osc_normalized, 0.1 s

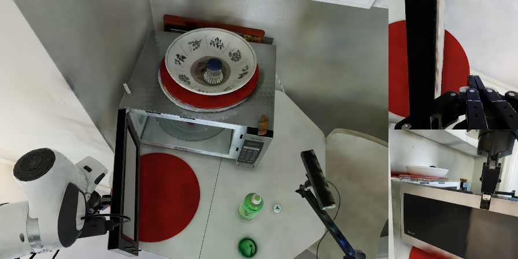R 433 254 289, 0 3 -100, -3 100 3, 0. Camera 226 -11 1039, 50 -6 -86, -13 -99 0

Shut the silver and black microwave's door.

[0.001, 0.003, 0.001, 0.000, 0.000, 0.000, 1.00]
